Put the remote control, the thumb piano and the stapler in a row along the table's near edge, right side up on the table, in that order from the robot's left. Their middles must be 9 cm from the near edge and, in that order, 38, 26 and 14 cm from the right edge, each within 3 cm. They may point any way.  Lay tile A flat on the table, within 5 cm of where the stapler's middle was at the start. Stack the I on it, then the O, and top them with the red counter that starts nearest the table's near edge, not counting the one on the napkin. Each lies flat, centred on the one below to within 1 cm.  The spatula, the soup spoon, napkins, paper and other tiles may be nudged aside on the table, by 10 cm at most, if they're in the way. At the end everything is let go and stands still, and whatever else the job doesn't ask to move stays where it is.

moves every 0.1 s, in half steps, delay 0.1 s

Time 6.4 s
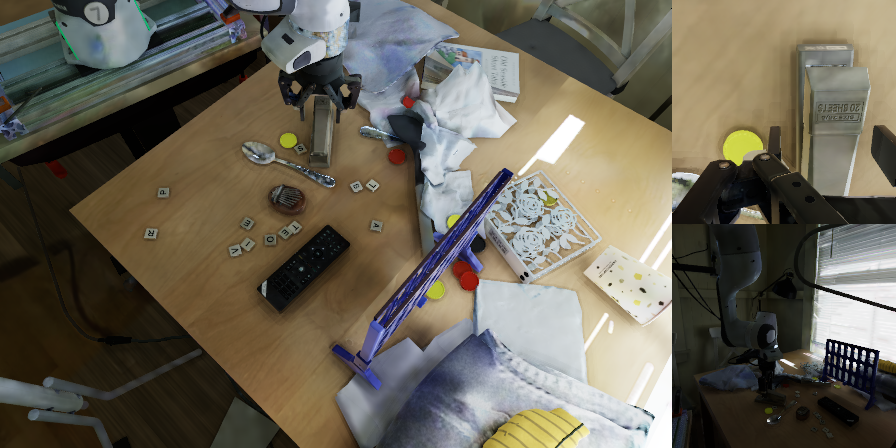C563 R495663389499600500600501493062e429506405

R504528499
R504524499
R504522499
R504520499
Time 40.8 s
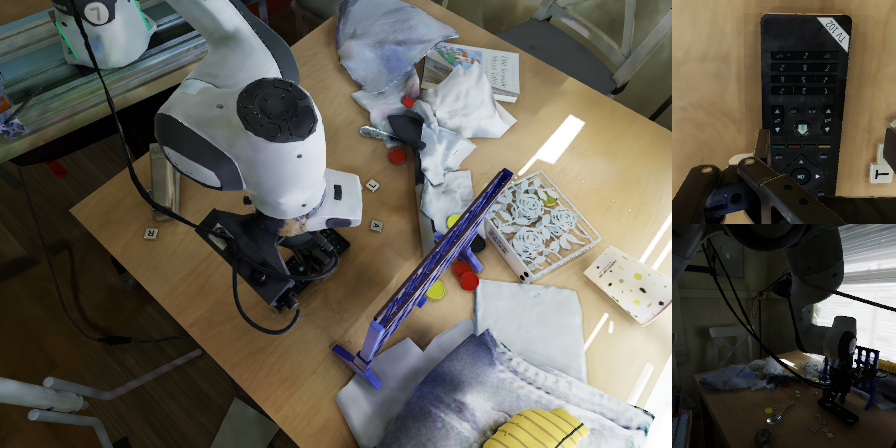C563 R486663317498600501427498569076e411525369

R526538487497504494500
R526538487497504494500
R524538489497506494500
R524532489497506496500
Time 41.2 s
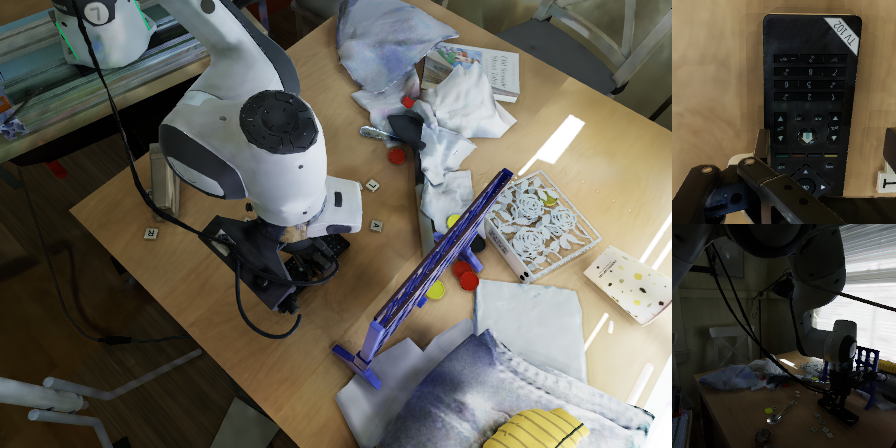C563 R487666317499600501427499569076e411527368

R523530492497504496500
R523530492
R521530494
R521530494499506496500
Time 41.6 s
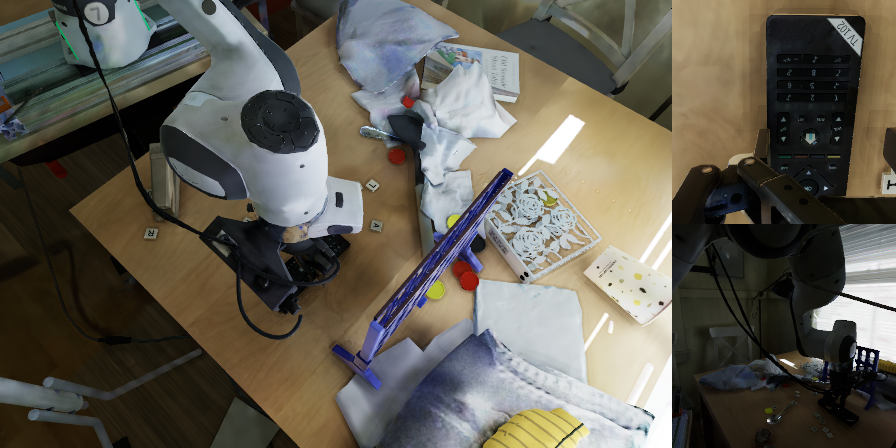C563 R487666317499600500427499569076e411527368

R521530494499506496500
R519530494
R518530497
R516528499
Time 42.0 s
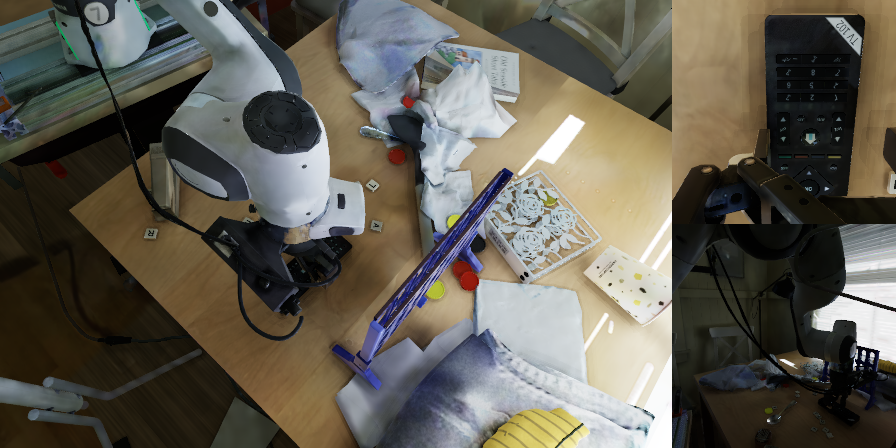C563 R488666316499600500428500570076e412527367

R514528499
R513528502
R513528502
R513528502
R511510502
R510492500502500498500
R514488499502500498507
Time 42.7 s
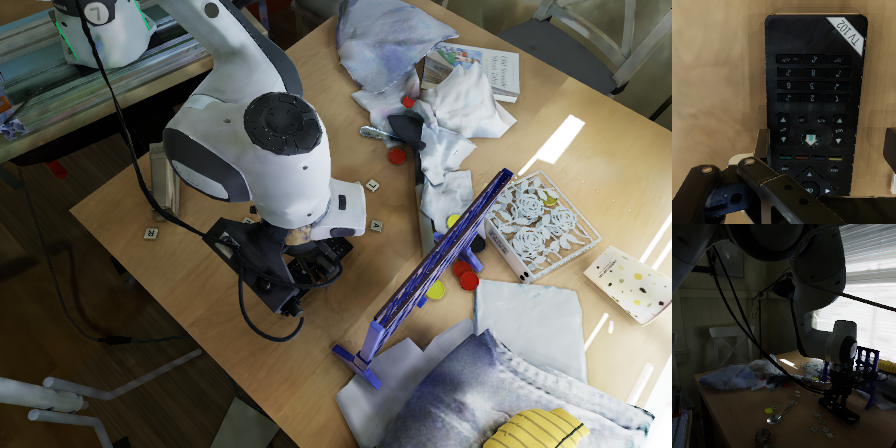C563 R488666316499600500428500570076e412528367

R516484497502500498507
R516484497502500498506
R512486498
R508490501
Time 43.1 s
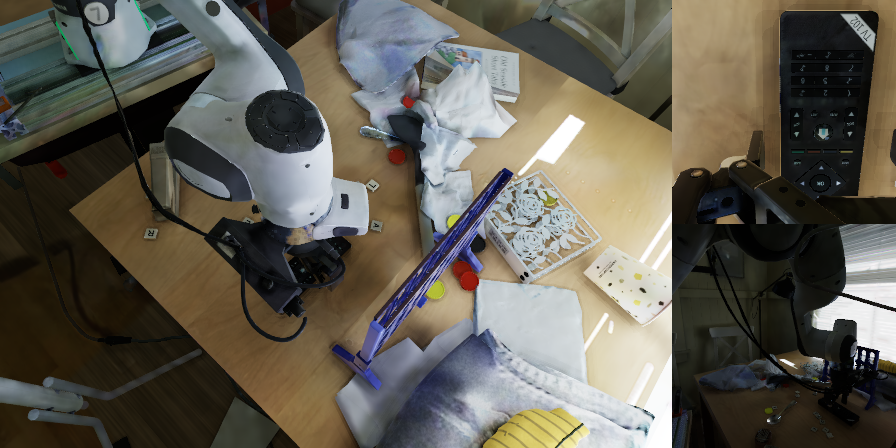C563 R490665315500600499428501569083e412528367

R506492501
R503494504
R500496502
hold
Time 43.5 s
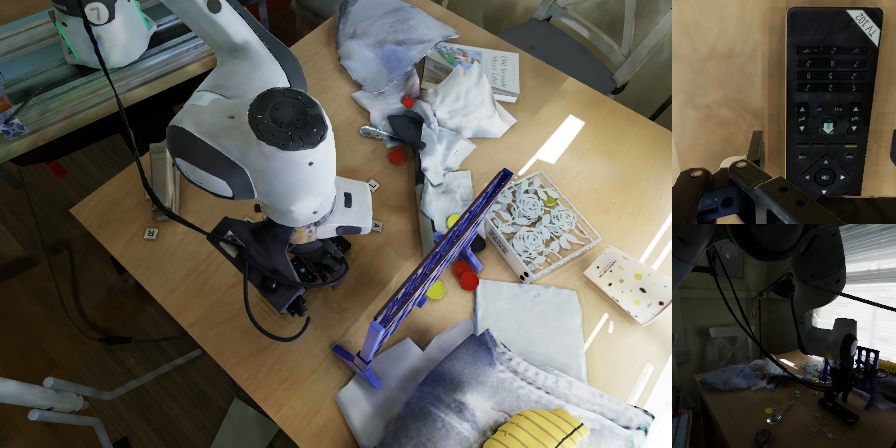C563 R490664315500600499428501570083e412528367

hold
hold
hold
hold
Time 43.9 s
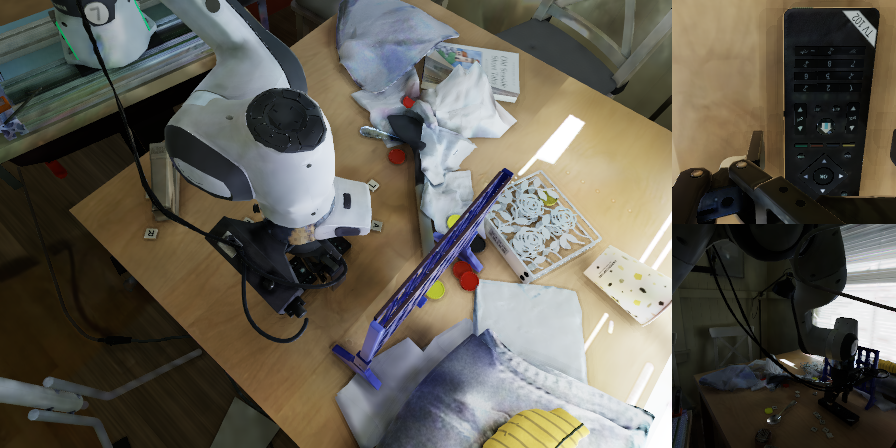C563 R490664315500600500428500570083e412527367

hold
R502510502
R503518504
R503522504
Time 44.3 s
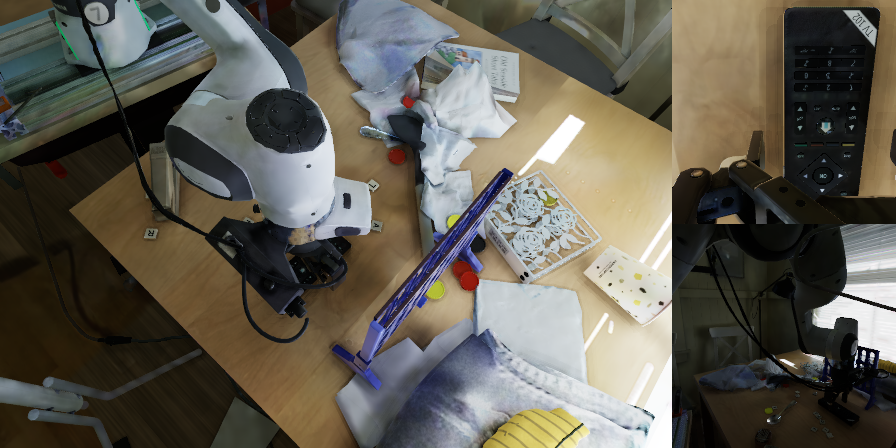C563 R490664315500600500428500570083e412528367

R502522502
R502522500
R503524495
R503526493
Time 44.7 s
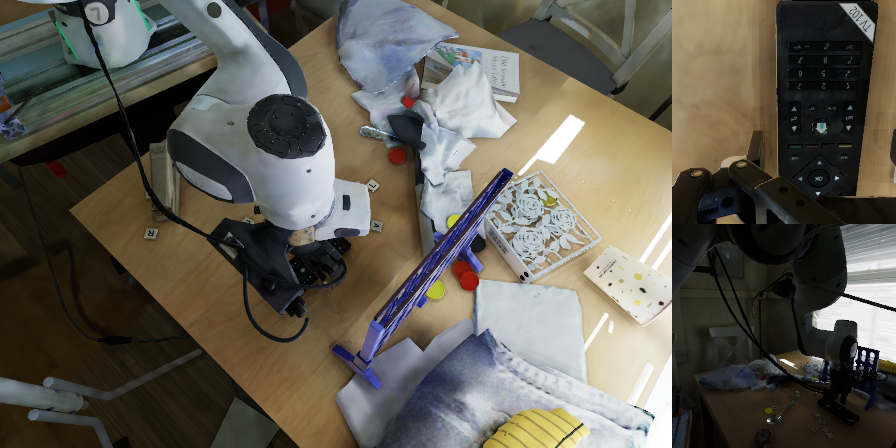C563 R490666317500600502428499570083e412529366

R504528491
R506522489
R508518488
R508514488494500499500
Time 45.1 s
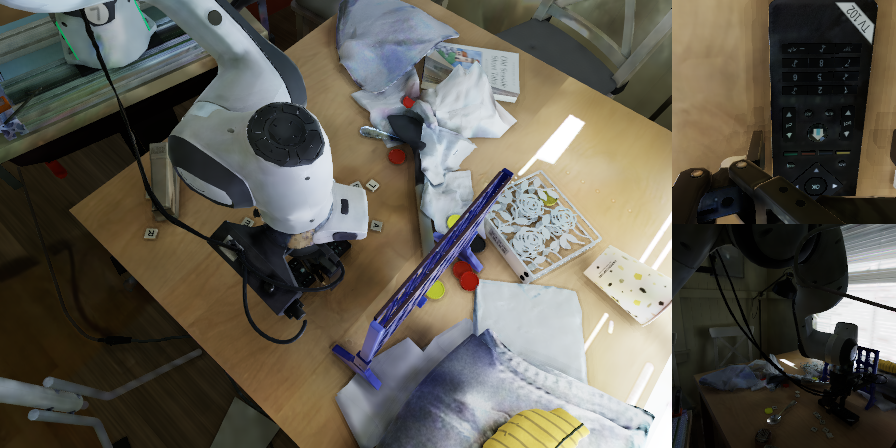C563 R489668317500600503429498570083e412530366

R508512488494500499500
R508510488494500499500
R508510488494500499500
R508510490494500499500
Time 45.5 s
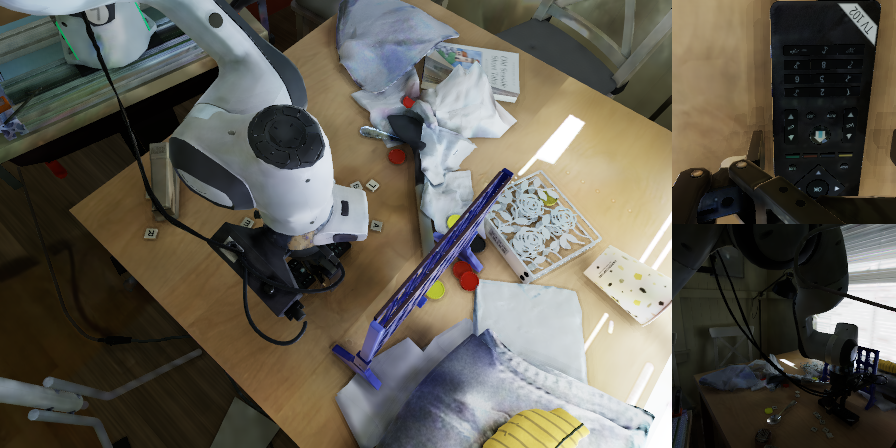C563 R490669317500600503429498570083e412530366

R505508493
R503504495
hold
hold
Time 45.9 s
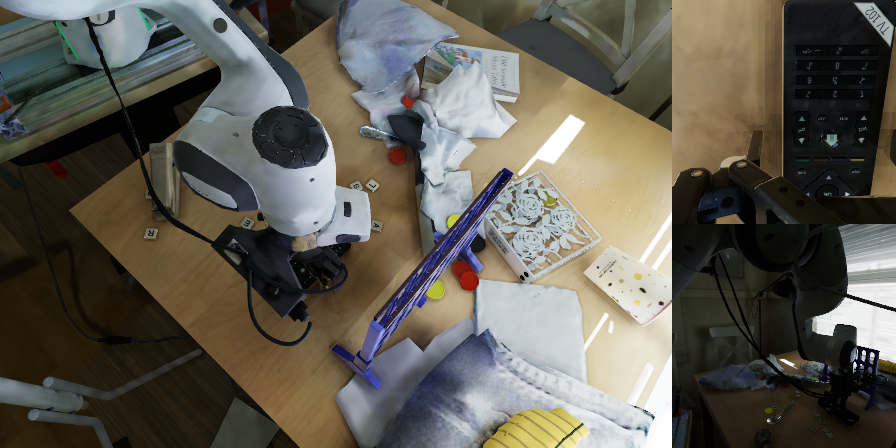C563 R490670316500600501428500569083e413531366

hold
hold
R498498502500500500460
R498498502500500500460
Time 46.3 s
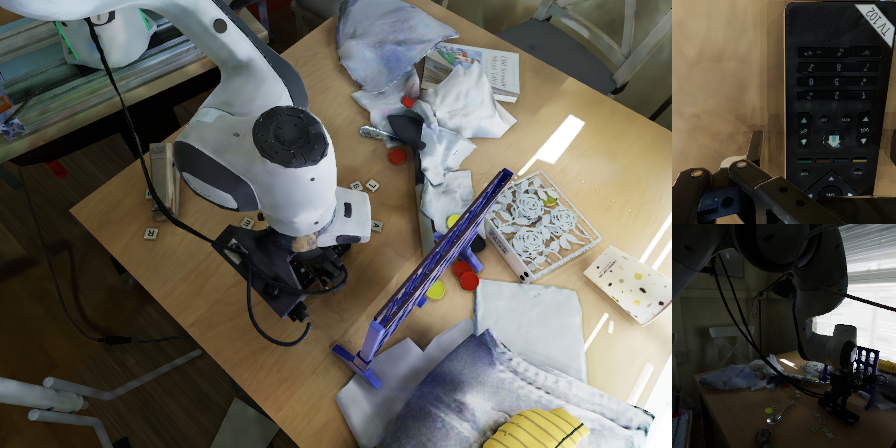C563 R490670315500600500429500570081e413531366

R498498502500500500460
R498498502500500500460
R498500502500500500460
R498500502500500500460
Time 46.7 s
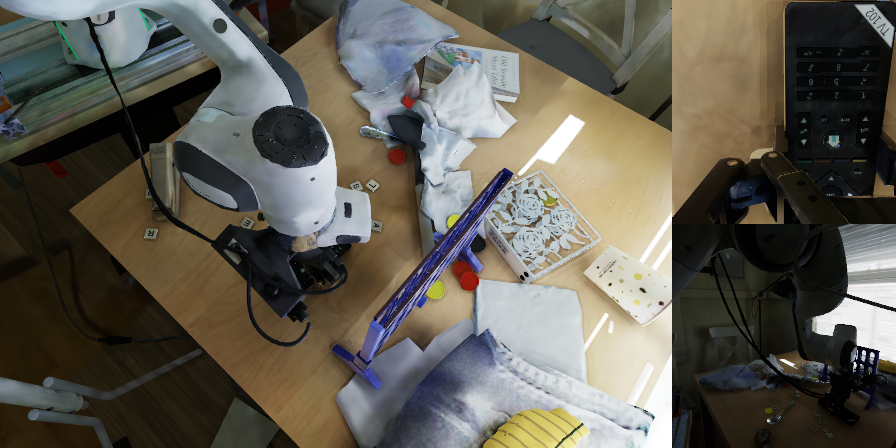C563 R491670315500600500429500570055e413531366

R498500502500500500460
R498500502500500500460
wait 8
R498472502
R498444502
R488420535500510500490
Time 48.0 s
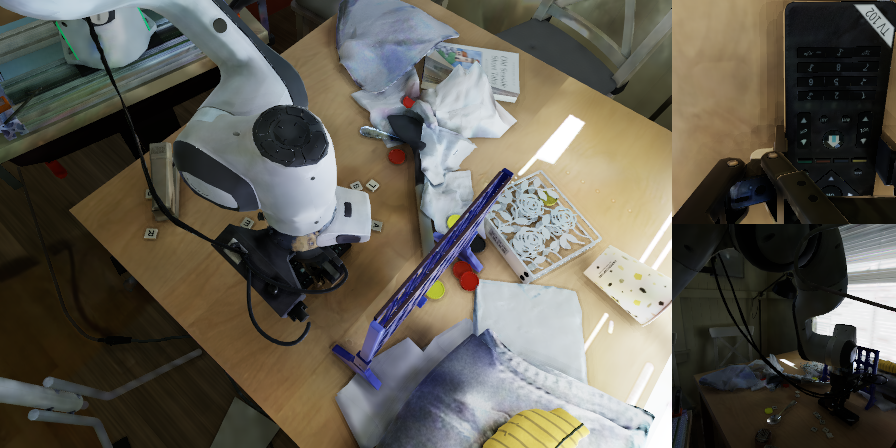C563 R491669316501600500429501570055e413529367

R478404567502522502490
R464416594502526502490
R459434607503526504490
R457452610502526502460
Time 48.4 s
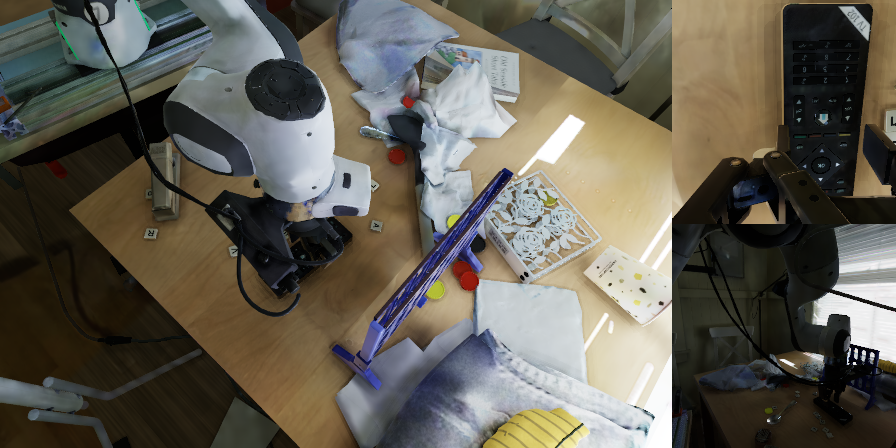C563 R489659325501600499436501577046e411521372

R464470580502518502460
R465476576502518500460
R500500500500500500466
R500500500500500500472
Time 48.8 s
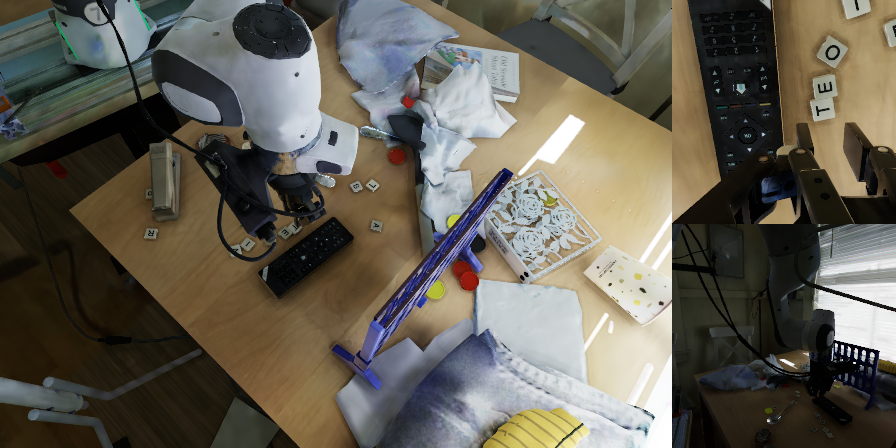C563 R485657336499600499441500581018e410514379

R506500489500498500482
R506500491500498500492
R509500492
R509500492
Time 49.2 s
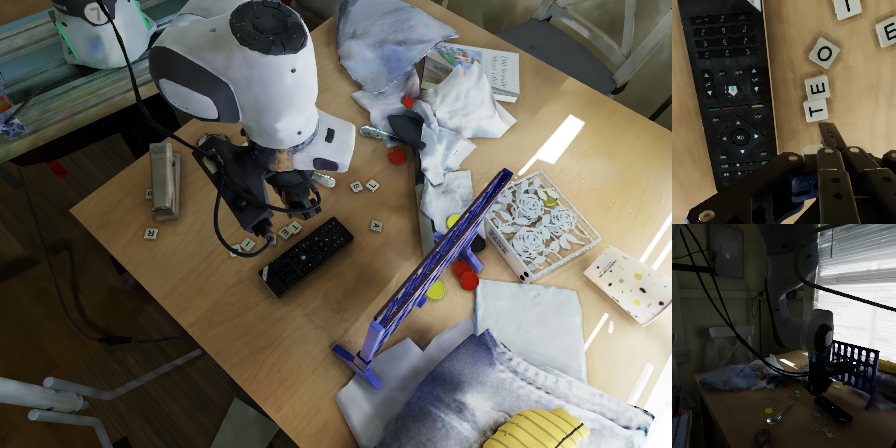C563 R485657336499600499442500581000e410513379

R515506471500496500540
R523510449500492500540
R523510451502492500540
R525514447502490500540
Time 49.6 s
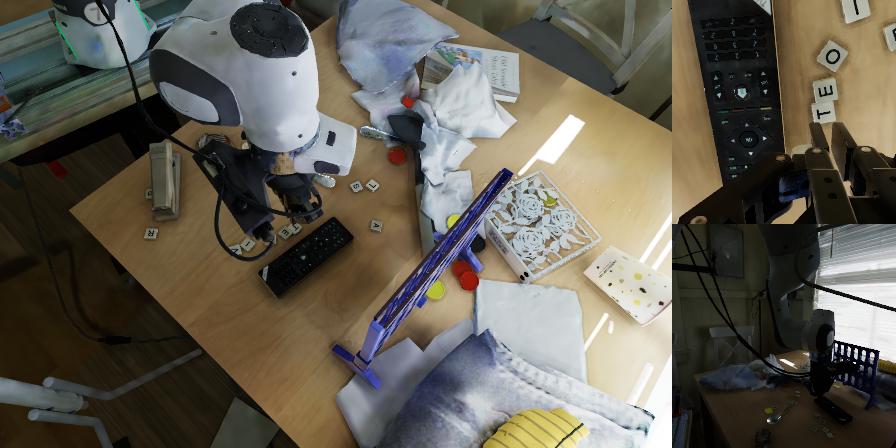C563 R486657332500600498441502581021e410515378

R523516447504490501540
R521516447503490504540
R517512458503490504540
R515512463503490504533
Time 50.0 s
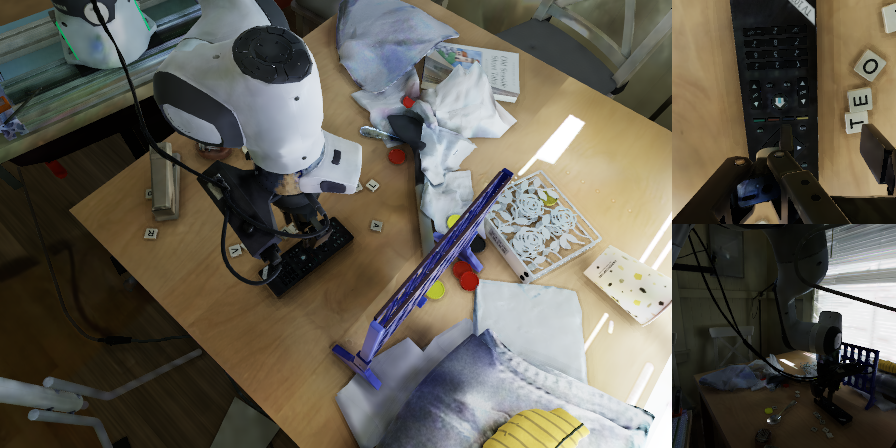C563 R488659327502600498439502580058e410518375

R514510467503490504523
R512508467503492504514
R513508469503492504505
R511508470503492506500
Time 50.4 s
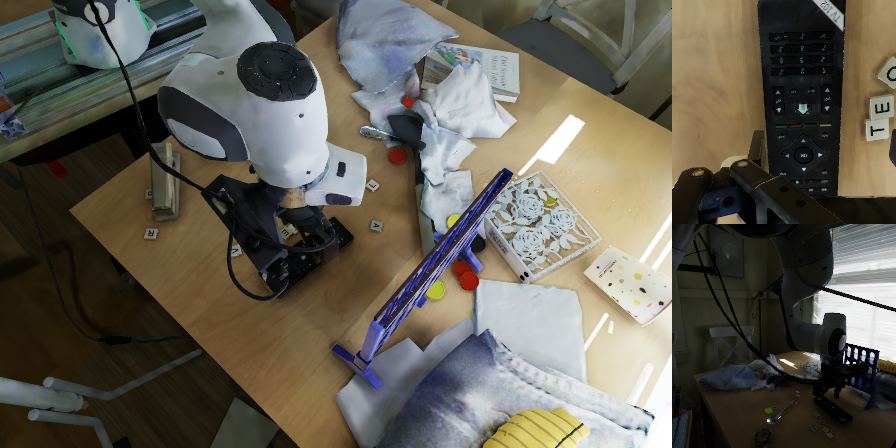C563 R490660323502600499438503578082e411521372

R511508470503492506500
R511508472503492506500
R508506476503492504500
R505504483503494504500
